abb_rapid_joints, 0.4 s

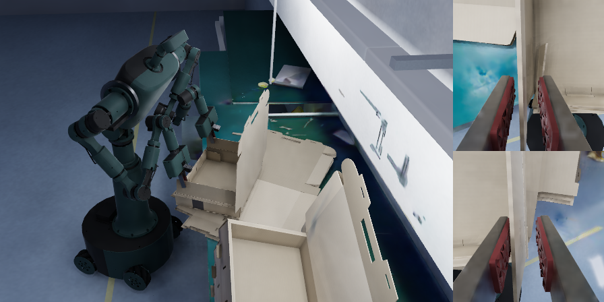R joints 158 -97 23 122 15 -139 -107, 267 -208 148, 30 -11 -95, 2 -99 12, 15. L joints -108 -126 166 -117 62 134 -27, 257 149 147, 24 13 -96, 0 -99 -13, 14. Camera 910 -1477 1277, -28 78 -56, 94 34 0
T_ROB_R: MoveAbsJ [157.9,-96.6,23.2,121.7,14.6,-139.2,-107.4], vmax, fine, tool0;
T_ROB_R: g_MoveTo 14.8;
T_ROB_L: MoveAbsJ [-107.6,-126.4,165.6,-116.7,62.4,134.0,-27.0], vmax, fine, tool0;
T_ROB_L: g_MoveTo 14.4;

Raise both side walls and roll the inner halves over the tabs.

T_ROB_R: MoveAbsJ [154.8,-98.5,24.6,120.9,9.6,-136.7,-110.9], vmax, fine, tool0;
T_ROB_R: g_MoveTo 46.6;
T_ROB_L: MoveAbsJ [-103.6,-129.2,165.4,-115.8,63.8,129.6,-26.3], vmax, fine, tool0;
T_ROB_L: g_MoveTo 46.9;
